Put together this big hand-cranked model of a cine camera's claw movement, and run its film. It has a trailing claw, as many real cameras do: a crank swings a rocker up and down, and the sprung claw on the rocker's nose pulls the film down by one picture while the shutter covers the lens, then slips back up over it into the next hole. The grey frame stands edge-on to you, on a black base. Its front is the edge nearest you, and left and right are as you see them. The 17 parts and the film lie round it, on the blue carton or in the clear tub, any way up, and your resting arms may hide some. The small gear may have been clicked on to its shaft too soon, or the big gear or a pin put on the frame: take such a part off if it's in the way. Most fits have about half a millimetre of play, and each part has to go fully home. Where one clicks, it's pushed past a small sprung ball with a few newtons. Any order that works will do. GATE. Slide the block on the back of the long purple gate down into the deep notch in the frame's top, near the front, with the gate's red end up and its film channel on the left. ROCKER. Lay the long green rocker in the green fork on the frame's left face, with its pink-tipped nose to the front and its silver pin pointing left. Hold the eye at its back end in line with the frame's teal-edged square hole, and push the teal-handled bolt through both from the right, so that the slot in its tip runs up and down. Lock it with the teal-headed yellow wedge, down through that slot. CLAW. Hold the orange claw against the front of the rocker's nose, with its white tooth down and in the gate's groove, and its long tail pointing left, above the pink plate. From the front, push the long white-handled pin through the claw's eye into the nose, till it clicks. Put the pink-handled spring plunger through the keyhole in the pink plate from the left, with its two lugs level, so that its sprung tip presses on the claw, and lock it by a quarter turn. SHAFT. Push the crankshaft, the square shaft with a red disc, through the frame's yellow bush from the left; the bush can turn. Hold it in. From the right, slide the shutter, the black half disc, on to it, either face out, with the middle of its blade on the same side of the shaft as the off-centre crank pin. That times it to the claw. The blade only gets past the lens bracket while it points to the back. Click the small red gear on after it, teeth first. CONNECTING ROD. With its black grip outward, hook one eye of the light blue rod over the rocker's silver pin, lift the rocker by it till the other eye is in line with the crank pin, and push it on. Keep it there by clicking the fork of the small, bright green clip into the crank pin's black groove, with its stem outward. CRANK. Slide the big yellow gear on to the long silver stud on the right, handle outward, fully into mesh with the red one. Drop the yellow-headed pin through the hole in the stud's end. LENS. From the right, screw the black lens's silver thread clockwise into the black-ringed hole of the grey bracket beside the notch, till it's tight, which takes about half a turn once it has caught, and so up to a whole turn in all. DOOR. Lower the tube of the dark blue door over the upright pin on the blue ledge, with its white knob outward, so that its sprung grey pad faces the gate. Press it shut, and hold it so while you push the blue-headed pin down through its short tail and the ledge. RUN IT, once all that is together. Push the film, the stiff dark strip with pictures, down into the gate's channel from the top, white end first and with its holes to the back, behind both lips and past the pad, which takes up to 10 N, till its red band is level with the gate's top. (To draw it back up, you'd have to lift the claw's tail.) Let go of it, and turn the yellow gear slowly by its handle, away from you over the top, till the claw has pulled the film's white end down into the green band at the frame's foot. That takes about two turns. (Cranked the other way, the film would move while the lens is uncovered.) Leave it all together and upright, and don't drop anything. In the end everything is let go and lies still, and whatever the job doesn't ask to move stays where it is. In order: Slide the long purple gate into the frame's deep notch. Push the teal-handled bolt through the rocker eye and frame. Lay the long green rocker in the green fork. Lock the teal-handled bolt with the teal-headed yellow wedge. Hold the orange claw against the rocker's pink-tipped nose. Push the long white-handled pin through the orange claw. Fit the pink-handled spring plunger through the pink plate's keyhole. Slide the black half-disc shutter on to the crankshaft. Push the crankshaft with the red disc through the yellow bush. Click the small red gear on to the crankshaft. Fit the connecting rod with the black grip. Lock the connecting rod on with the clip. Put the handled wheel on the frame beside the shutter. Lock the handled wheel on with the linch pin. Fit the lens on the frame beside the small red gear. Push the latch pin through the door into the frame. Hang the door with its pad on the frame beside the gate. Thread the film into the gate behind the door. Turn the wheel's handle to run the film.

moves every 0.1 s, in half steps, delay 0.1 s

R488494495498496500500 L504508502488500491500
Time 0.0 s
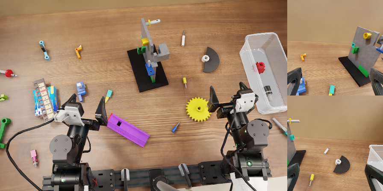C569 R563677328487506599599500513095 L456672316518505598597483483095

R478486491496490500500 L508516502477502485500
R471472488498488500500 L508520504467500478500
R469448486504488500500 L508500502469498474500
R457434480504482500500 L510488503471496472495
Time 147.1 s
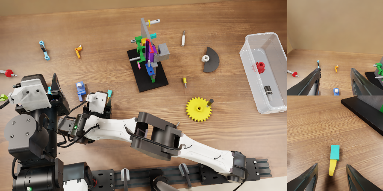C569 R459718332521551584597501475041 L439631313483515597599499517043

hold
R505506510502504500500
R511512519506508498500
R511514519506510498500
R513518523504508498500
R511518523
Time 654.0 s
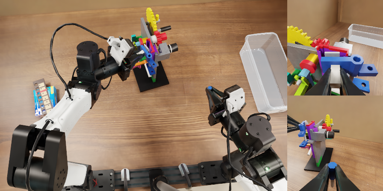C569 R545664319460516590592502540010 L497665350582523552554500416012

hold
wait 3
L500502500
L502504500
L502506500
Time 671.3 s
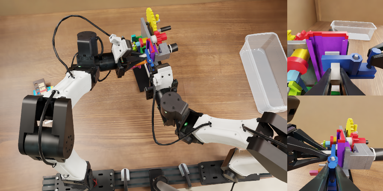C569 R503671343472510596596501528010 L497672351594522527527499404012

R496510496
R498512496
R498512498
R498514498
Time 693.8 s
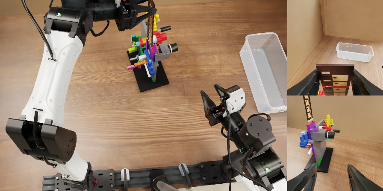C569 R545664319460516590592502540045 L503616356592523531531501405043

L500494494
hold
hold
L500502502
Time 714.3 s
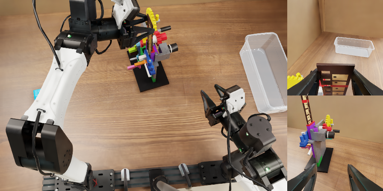C569 R545664319460516590592502540045 L503635355592523530531499405044

L510492507508502500500
L508492504508502500500
L506492504508502500500
L504492504506502500500
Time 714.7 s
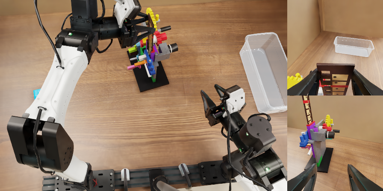C569 R545664319460516590592502540045 L504635356593524529531498405044

L504492502506500500500
L502492500506500500500
L500492500
L500492500
L500494500
L500492500
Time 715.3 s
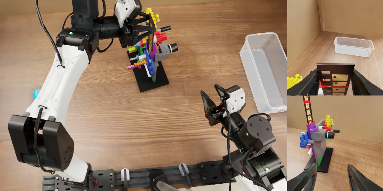C569 R545664319460516590592502540045 L504635356593524529530499405044

L500494500
L500494500
L500494500
L500494500
L500494500
L498494500
L498494500
L500494500
L494500500
L488506499500498500500
L488512499
L488518497498498502500
L488524497496498502500
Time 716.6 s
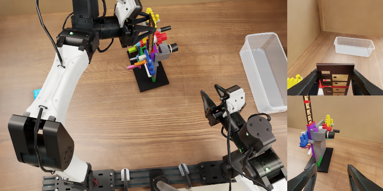C569 R545664319460516590592502540045 L504635356593524529530500405044

L488530497494498504500
L488534497494498504500
L488536497494496504500
L488540497494496504500
L488544497492496504500
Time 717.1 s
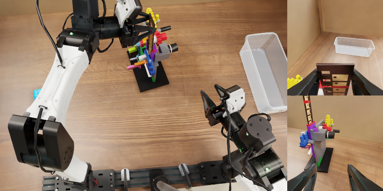C569 R545664319460516590592502540045 L504635356593523529530501405044

L488546497490496503500
L488550497490496503500
L488554499488496503500
L488556499488496505500
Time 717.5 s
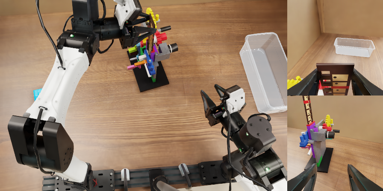C569 R545664319460516590592502540045 L504635355593522529529503404044

L488560501486496505500
L488562501486496505500
L488562501486496505500
L486562501484494505500
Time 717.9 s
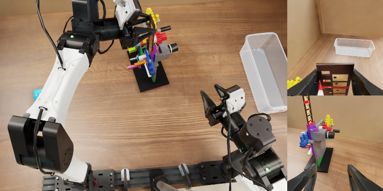C569 R545664319460516590592502540045 L504635355593521529529503404044

L486562503484494505500
L488562503484494505500
L486562503484494507500
L486562503484494507500
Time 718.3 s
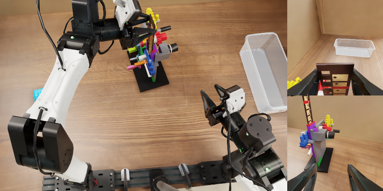C569 R545664319460516590592502540045 L504635355594520529529504404044

L486562503484494507500
L488560503482494507500
L490560503482494505500
L490560503482494505500
L486568503480494507500
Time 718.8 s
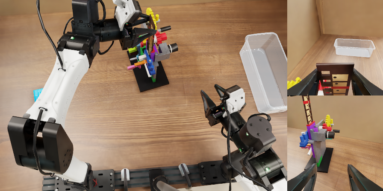C569 R545664319460516590592502540045 L504635355594520529529505404044

L484576503478494507500
L486574501478494507500
L488580501476494507500
L488584501474494509500
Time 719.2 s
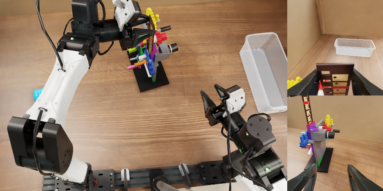C569 R545664319460516590592502540045 L504637355593521530529504404044

L488580501474494507500
L488574501476494507500
L488574501474494507500
L490566501474494505500
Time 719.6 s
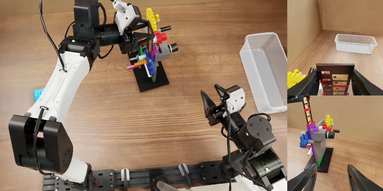C569 R545664319460516590592502540045 L503642355592525530531501405044

L490560499476494503500
L490560499476494503500
L490558499478494503500
L490558499478496503500
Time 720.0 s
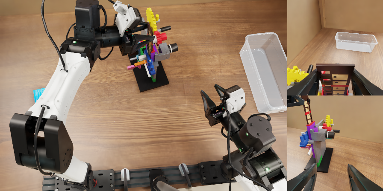C569 R545664319460516590592502540045 L503644355592525531531501405044

L490556499478496503500
L490554499476496503500
L490552499478496501500
L490548497478496501500
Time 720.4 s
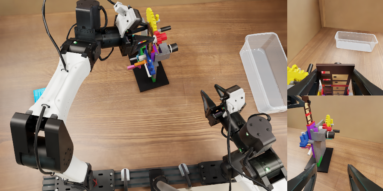C569 R545664319460516590592502540045 L503645355592526531532501405044

L490546497478496501500
L492540498480496501500
L494538498482496501500
L494536498482496501500
L498540498482498501500
L502542496482498499500
L502546496482498499500
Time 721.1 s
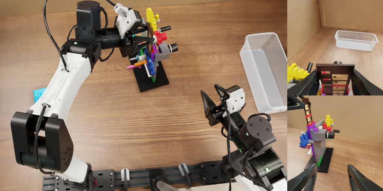C569 R545664319460516590592502540045 L503647355591527531532500405044

L500548496482498499500
L498540496484500499500
L498536496484500499500
L500532494484500497500
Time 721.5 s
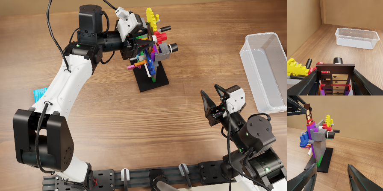C569 R545664319460516590592502540045 L503651356591528531533499405044

L500530494486500497500
L500530494486500497500
L500530494486500497500
L500532494486500497500
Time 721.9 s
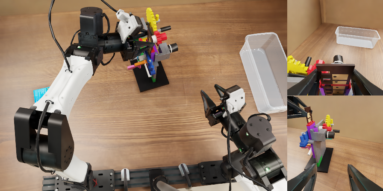C569 R545664319460516590592502540045 L503653356591528531533499406044

L498532494486500497500
L498528494486500497500
L498524494486500497500
L500522494486502497500
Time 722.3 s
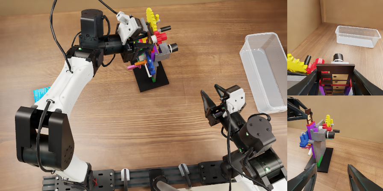C569 R545664319460516590592502540045 L503654356591528531533499406044

L500520494486502497500
L500520494486502497500
L500516494488502497500
L500516492488502497500
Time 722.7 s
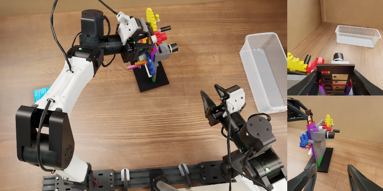C569 R545664319460516590592502540045 L503655356591528531533498406044

L500512492488502497500
L500508492490502497500
L502506492492502496500
L502506492492502496500
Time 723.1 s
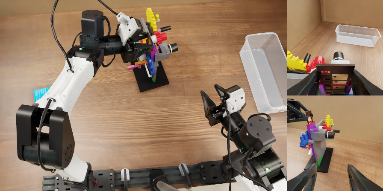C569 R545664319460516590592502540045 L503656356591529531533498406044

L502506492490502497500
L502504492492502498500
L502502492492502498500
L500502494492502498500
L502496494496502496500
L504490492500504494500
L504486492502506494500
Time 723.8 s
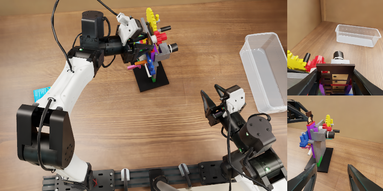C569 R545664319460516590592502540045 L503656356591528531533497406044

L504482494506506494500
L506478494508506494500
L506476494510508495500
L506474496512506495500
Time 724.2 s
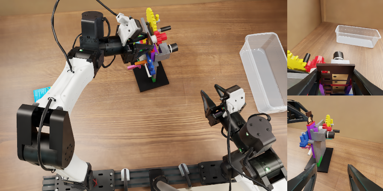C569 R545664319460516590592502540045 L503656356591528531533497406044

L506470498514506493500
L506470498514506495500
L504470498514506495500
L504468498514506497500
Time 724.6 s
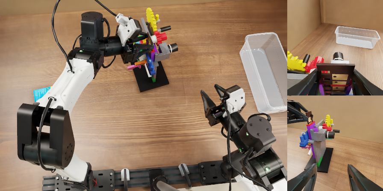C569 R545664319460516590592502540045 L503656356592526531533497406044

L504468498514506497500
L504466498516506497500
L504464498516506497500
L504466498516506497500
L504466498516506497500
L504466498516506497500
L504466498516506497500
L504466498516506497500
